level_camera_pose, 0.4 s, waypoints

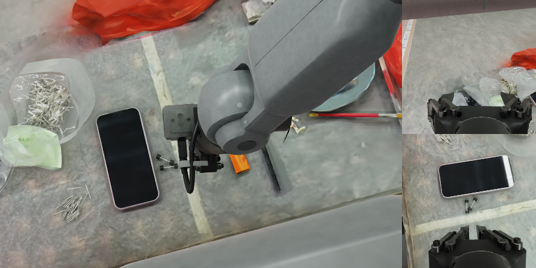R -13 1047 172, -19 98 -3, -11 1 99, 16. L -386 872 83, 0 60 80, 100 -2 1, 89. Camera 1092, 0 98 19, 100 0 0
R497762293481598497489501599016 L404718271500560580600498501089

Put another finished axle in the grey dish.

R489763290479598496487501599016
